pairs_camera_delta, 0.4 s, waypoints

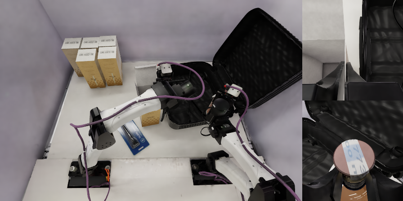R 373 -23 751, 61 -64 46, 79 50 -35, 33. L 39 -50 732, -21 -48 85, 98 -17 14, 4. Camera 852, 1 -52 -85

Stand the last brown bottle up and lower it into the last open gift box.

R: position x=-5 y=-12 z=-9 rotation rx=+5.1 ry=-2.6 rz=-0.2 grip=-33 | L: position x=-3 y=-4 z=-7 rotation rx=+0.9 ry=+0.1 rz=-0.6 grip=-4
